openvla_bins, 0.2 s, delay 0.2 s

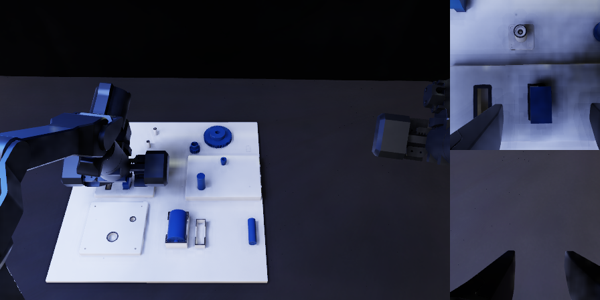R 316 -13 660, 13 -6 99, 98 13 -12, 28. L -194 57 823, 1 32 95, 100 0 -1, 47. Camera 705, 0 -65 -76

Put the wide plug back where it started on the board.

128 128 128 128 128 128 84 128 129 129 128 128 128 139
